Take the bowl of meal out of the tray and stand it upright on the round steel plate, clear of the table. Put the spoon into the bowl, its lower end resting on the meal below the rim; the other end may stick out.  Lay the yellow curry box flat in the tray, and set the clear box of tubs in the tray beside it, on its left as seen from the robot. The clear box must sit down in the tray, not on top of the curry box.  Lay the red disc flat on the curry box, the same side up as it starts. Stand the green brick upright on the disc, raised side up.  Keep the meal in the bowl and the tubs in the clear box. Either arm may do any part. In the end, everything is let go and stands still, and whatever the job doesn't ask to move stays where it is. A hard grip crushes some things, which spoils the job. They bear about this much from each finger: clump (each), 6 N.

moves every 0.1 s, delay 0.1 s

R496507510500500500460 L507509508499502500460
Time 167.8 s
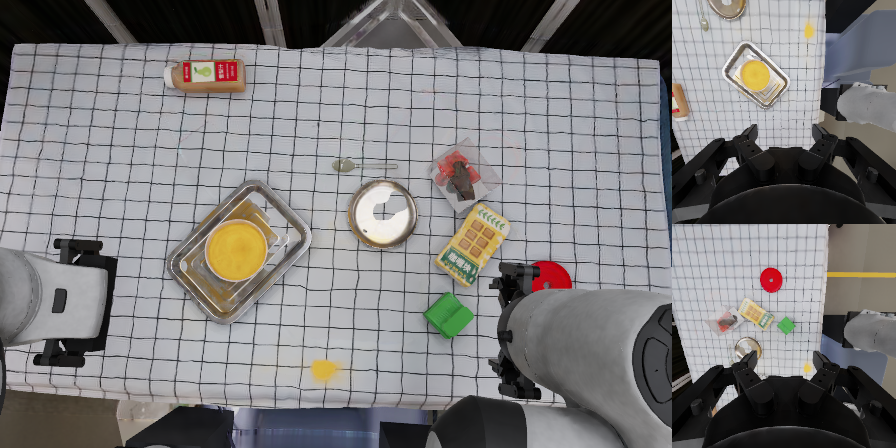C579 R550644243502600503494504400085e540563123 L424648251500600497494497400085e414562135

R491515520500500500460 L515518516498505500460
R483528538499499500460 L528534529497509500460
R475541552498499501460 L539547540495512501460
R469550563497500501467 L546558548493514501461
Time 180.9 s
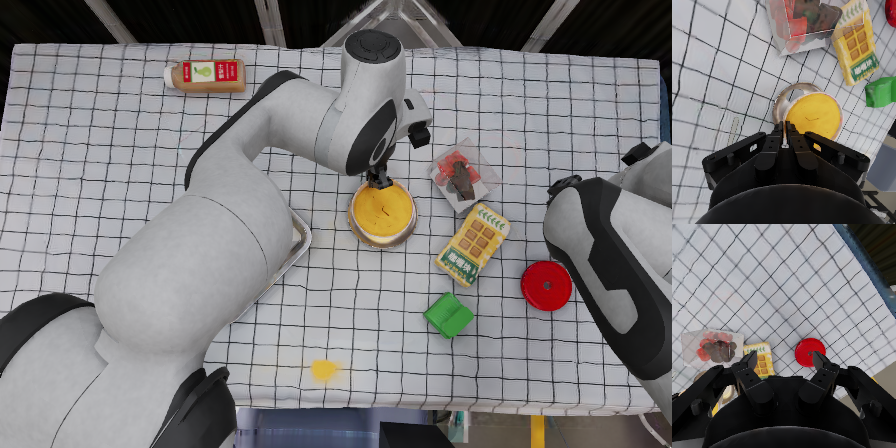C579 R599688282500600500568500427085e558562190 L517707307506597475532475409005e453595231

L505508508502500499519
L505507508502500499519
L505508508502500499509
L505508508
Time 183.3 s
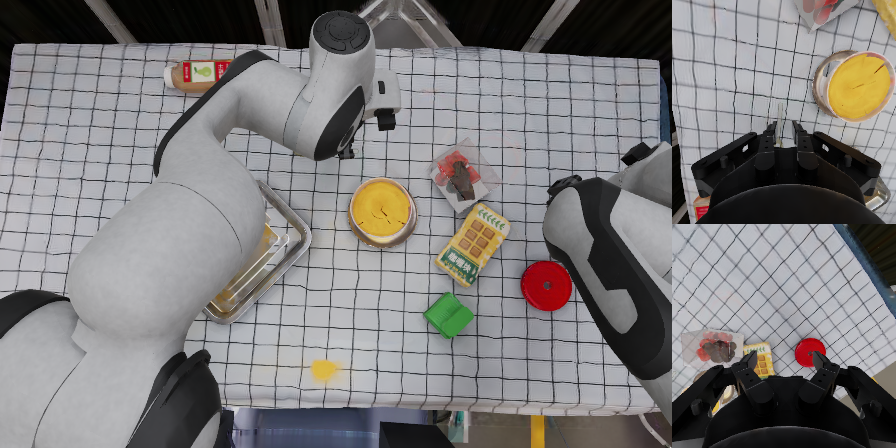C579 R599688282500600500568500427085e558562190 L503707326501600495507495400024e449595233

L481526504504507502500
L487522501502504502500
L490513498502502502500
L492506498
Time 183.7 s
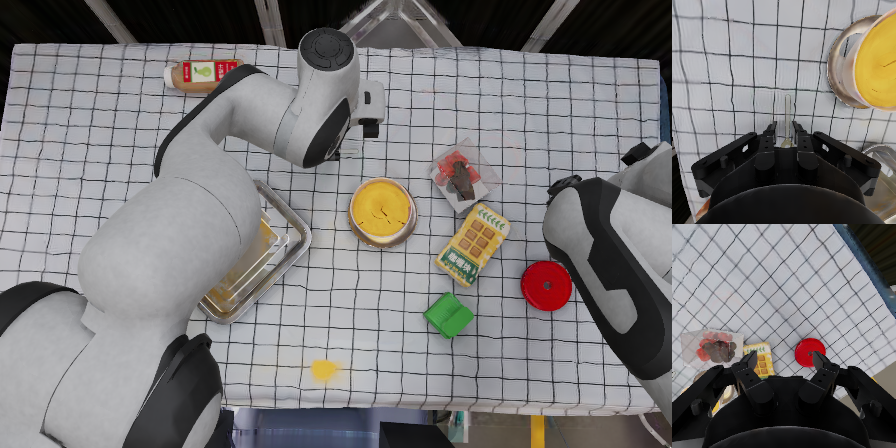C579 R599688282500600500568500427085e558562190 L499716328501600499500499400024e448598235

L492501498
L492499497
L492499497
L491499497
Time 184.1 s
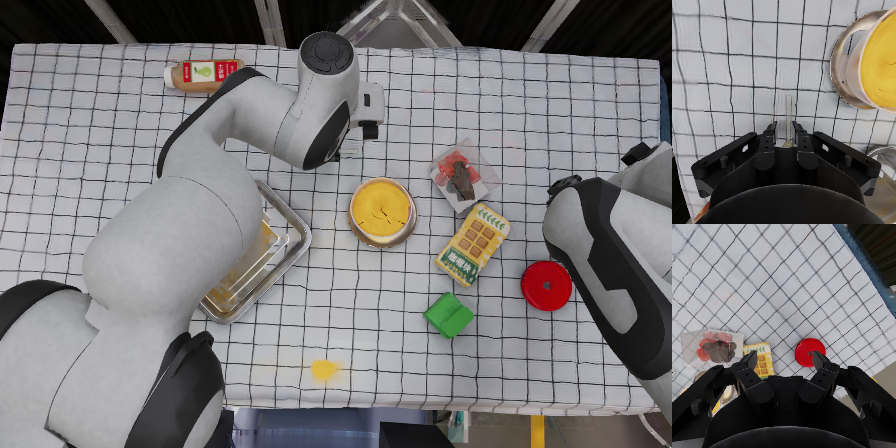C579 R599688282500600500568500427085e558562190 L499717329501600500500500400024e448599235

L492499496
L494498496
L496497496
L498496496
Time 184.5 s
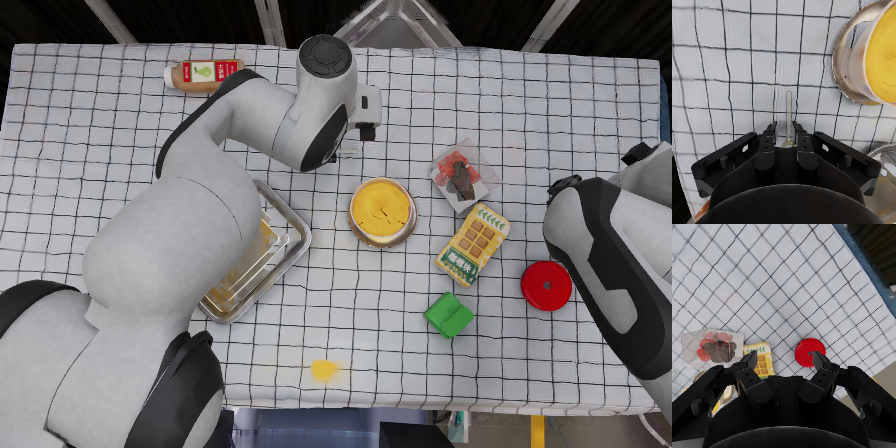C579 R599688282500600500568500427085e558562190 L497717329499600500499500400024e448598235

L499496497
L500497498
hold
hold
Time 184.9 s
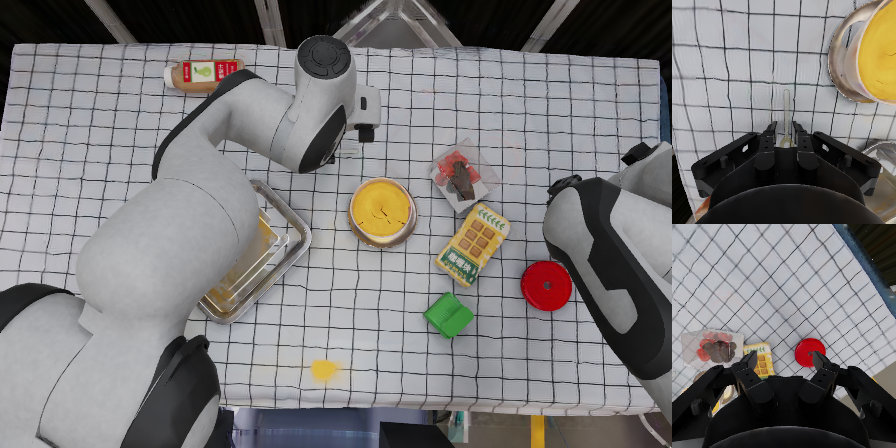C579 R599688282500600500568500427085e558562190 L496716328499600500499500400024e448597235

hold
L501502501
L501501501
L501501502
L500501502
L500501502
L501501502
L501501501
L501501501
L501501501
L501501501
L501506501
L502510500
L502513500
